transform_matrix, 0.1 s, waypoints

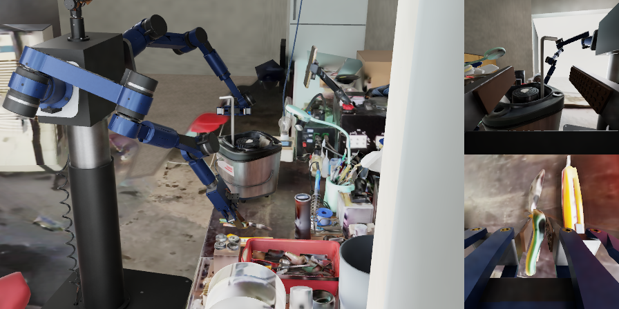R 490 -38 54, 42 31 -85, 16 -95 -27, 21. L 367 400 294, 20 -95 26, -98 -21 0, 74. Camera 857 -1698 969, -21 90 -37, 97 23 0
right matrix: 0.894 0.155 0.420 0.490 0.019 -0.950 0.311 -0.038 0.447 -0.270 -0.853 0.054; gripper: 0.021
left matrix: -0.057 -0.979 0.197 0.367 0.253 -0.205 -0.946 0.400 0.966 -0.004 0.259 0.294; gripper: 0.074

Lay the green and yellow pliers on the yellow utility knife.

right matrix: 0.894 0.155 0.421 0.488 0.019 -0.951 0.309 -0.038 0.448 -0.269 -0.853 0.053; gripper: 0.000
left matrix: -0.052 -0.979 0.198 0.368 0.255 -0.205 -0.945 0.400 0.966 0.001 0.260 0.294; gripper: 0.075
